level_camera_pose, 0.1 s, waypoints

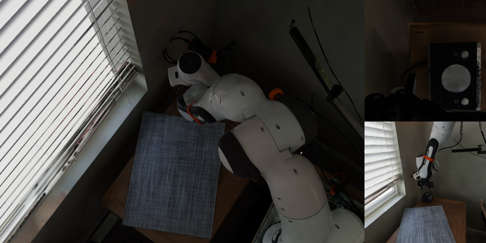R 62 1368 555, 13 97 22, 82 2 -58, 87. Camera 1474, 0 96 28, 100 0 0
R516842389513597522582502442087

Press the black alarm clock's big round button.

R516842387514597520582500443087
